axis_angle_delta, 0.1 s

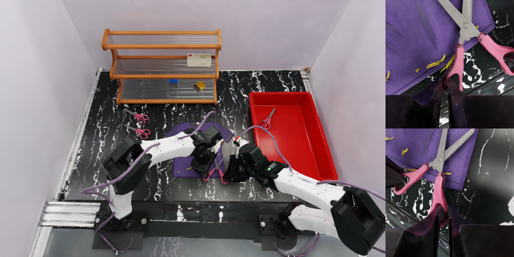R 176 -90 44, 35 53 -77, 24 -84 -48, 9. L 184 -2 37, -1 -28 -96, -49 -84 25, 7. Camera -142 32 947, 51 2 -86, 2 -100 -1

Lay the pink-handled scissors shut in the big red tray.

right position: 1.0 0.2 0.2; rotation: -0.06 -0.88 0.46 1.5; gripper: 0.0
left position: 0.8 0.2 0.2; rotation: -0.86 -0.47 0.18 0.9; gripper: 0.0
